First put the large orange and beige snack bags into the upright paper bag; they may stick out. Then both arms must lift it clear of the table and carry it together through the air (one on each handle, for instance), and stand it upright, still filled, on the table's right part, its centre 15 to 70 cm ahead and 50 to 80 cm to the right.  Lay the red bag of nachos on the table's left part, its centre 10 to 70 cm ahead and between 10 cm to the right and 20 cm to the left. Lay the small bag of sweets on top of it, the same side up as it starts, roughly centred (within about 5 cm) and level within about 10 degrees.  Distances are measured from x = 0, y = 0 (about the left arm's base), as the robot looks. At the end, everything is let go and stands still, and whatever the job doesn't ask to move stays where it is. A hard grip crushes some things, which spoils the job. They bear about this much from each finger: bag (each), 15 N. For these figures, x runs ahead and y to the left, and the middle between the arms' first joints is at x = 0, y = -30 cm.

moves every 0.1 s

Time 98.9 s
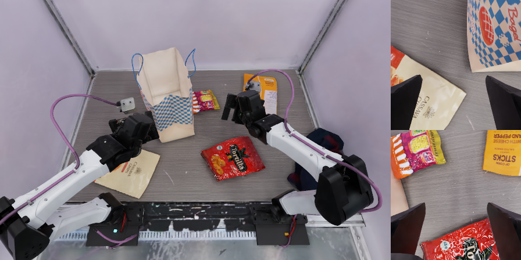C561 R541677369493559580598519495089 L447670347484556581597494524089

R509504499501505506493 L507506492499503507494
R517507498501510513493 L513512484497506515494
R524509497502515518489 L518517477496509522489
R526501499506517523493 L513521475496507526493
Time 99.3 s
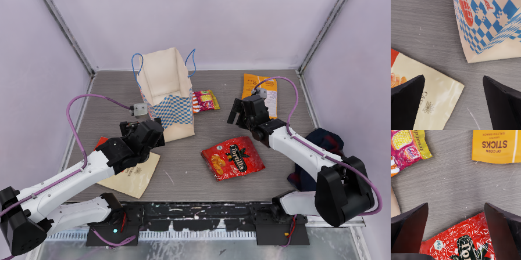C561 R546684367496563577596523486081 L453673343487556582599501514081

R522492503510518525489 L507520475497505528489
R520490504511517526493 L504518476499504528493
R519491505510517526489 L503516477500505528489
R518493505510517526493 L504512479501505528493
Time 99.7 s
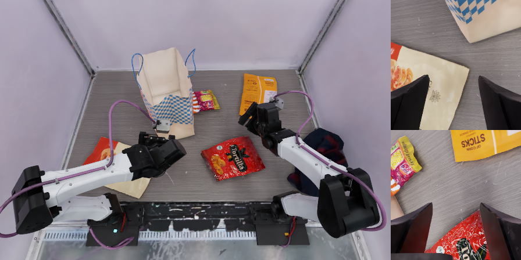C561 R556688365499560580583545467066 L460682333482557580595531500066

R518494505510517525488 L504509480502506527489
R517494506511517525492 L506506482503506526493
R517494507511517525488 L508503483504507525490
R517494507511518525493 L510502484504507525494
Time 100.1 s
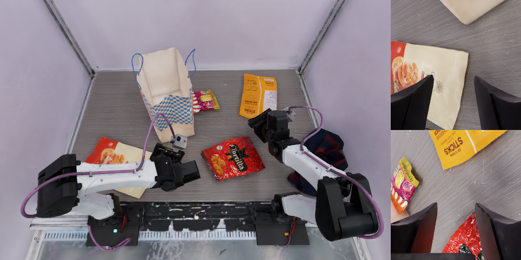C561 R564693364503558581564561454052 L464690326476554581584553489054

R516494508512518525489 L510503485504508525490
R516494508512518524493 L509503486504509526493
R515496510512518524493 L508503488504509526489
R514498511511518523500 L508503489504510526493
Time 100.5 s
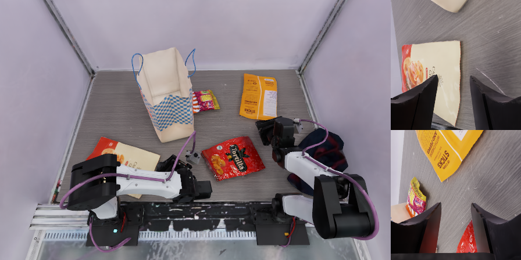C561 R570696363508555583540575447043 L468696320472549583567572480042

R511501511510517522500 L508503491504510526500
R509502510510516520500 L508503492503511527500
R507500511510514518500 L507503495503511527500
R507499512510514516500 L508503497503511527500
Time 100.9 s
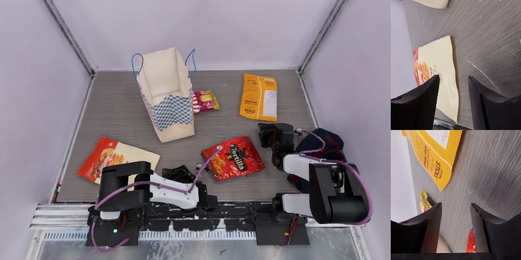C561 R572702363510554583517582445042 L471702316469543585547585474040

R507497513510513514500 L505503500503512529500
R506496513510513513500 L504502503503512530500
R506496512509512511500 L502500506503512528500
R505496511509511509500 L502498508502511525500
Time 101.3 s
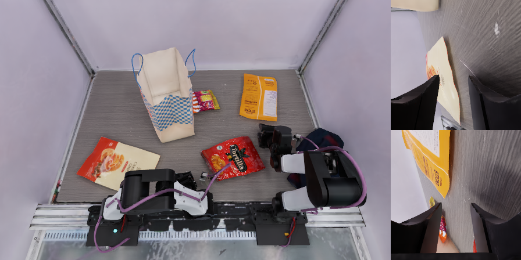C561 R573705365513553584501584446042 L470708315467536587524593471040

R505496511508511508500 L500496508502509518500
R504497511508510507500 L498498508502507512500
R503498513507507505500 L496499507503506508500
R503501515506505503500 L492501507503505507500
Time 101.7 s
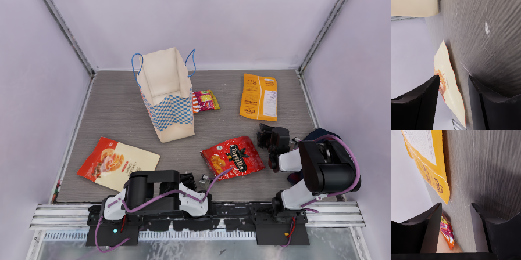C561 R574708366516552584492585448042 L470708316469533589514594470039

R503500516506503501500 L487502507503503506500
R504498519506503500500 L482503507502502504500
R506498525504502499500 L478504507501501503500
R508498532 L471505508
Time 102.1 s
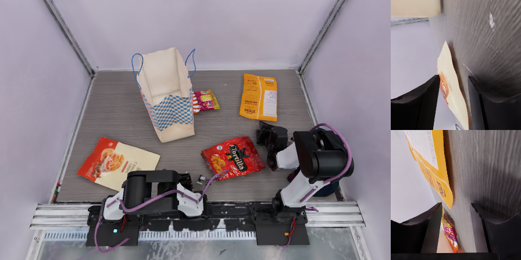C561 R574708371516549586489587452041 L467709318471530591511595472039

R500500500500500500500 L500500500500500500500
R500500500500500500500 L500500500
R499500494 L508499498
L505499499
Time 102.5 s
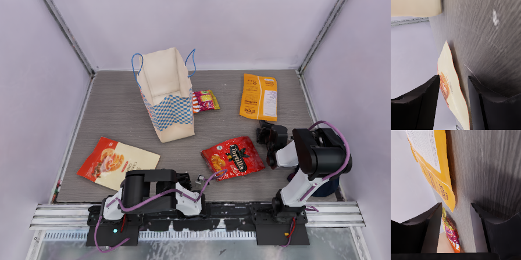C561 R575708372517548586489588453041 L466709318472530591511595472039

L503499499
L503499499
L503499499
L502499499
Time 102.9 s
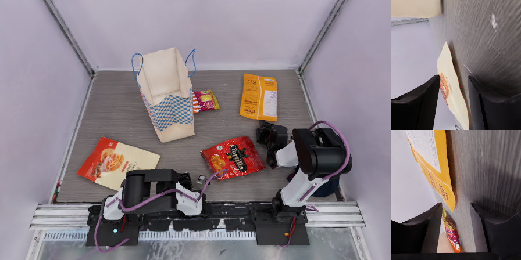C561 R575708372517548586489588453041 L467709318472530591511595472039

hold
hold
hold
hold
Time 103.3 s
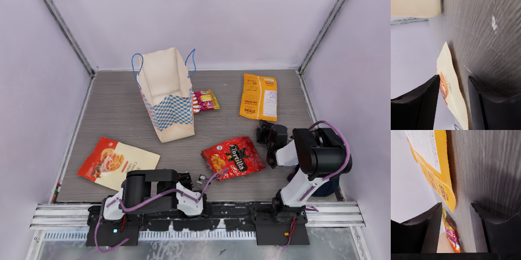C561 R575708372517549586489587453041 L467708318471530591512595472039

hold
hold
R502499512500499499500 L496500501499501502500
R504498524501499498500 L493500502498502502500
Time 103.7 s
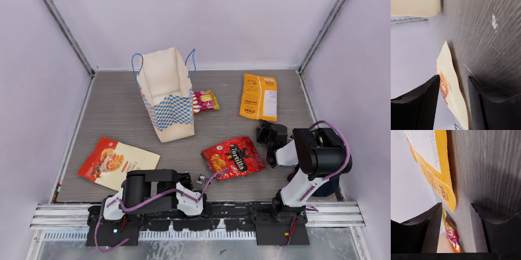C561 R575708373517549586489587452041 L467709318471531591512595472039

R505500529 L490500502497502502500
R505502527 L487501503496502502500
R505503525 L488501504496502500500
R505501528 L489501504495503500500
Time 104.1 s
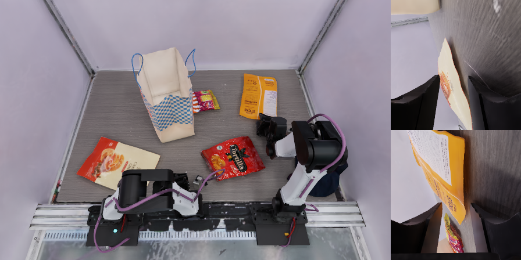C561 R576708382517548586490588453041 L464709318472532591508595469039

R506501531 L488502505496502500500
R507500533 L487504505
R506501525503500498500 L481504507500501500500
R504501518506500498500 L474503508
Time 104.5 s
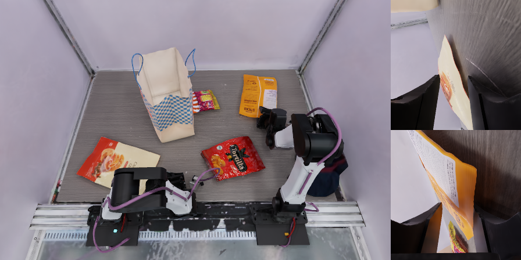C561 R578708391517548586490588453041 L460709319474533591507594468038

R502501510509500498500 L469503509502500500500
R502501507510500498500 L469503509
R502501505509500498500 L477503507
R502501503507500498500 L479503506500500501500
